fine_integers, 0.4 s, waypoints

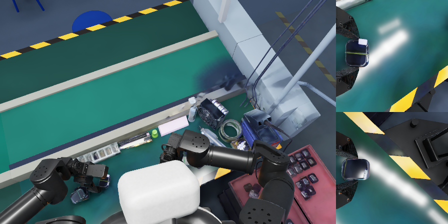R 282 -41 35, -16 7 -98, 41 91 0, 44. L 258 247 32, -6 -34 -94, -98 18 0, 56. Camera 25 -20 1227, 42 -2 -91, -5 -100 0
28192,-4099,3511,-6287,-28989,-503,4388,25839,24669,3204,18282,-21912,3234,5575

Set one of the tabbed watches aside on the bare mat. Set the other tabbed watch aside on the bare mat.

28039,-3948,2762,-6298,-28985,-523,3139,25917,24635,2264,18290,-21892,3214,4008
